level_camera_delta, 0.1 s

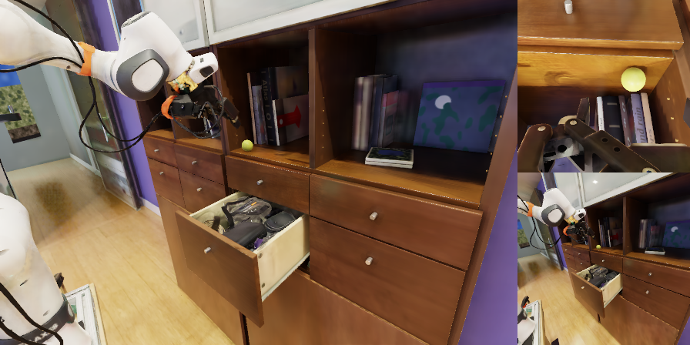R -102 132 766, 42 77 48, -76 0 65, 88. Camera 238, -3 35 93, 100 8 0

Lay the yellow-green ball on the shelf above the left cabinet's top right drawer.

R501502500500499500498
